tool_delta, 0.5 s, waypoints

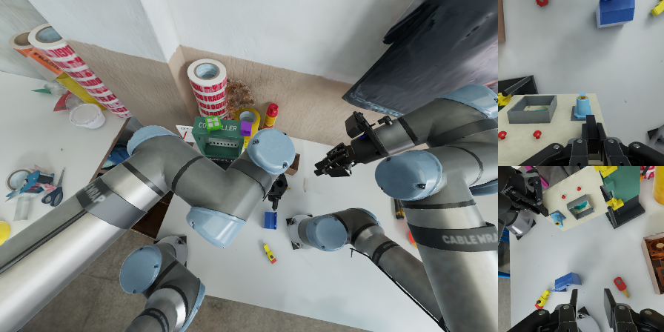R 263 435 177, -54 84 -11, 40 37 84, 33. L 2 509 123, -16 99 3, -21 0 -98, 14. Camera 762, 7 92 38, 100 -7 0

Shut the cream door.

R500500500500500500501 L386470519514499575486
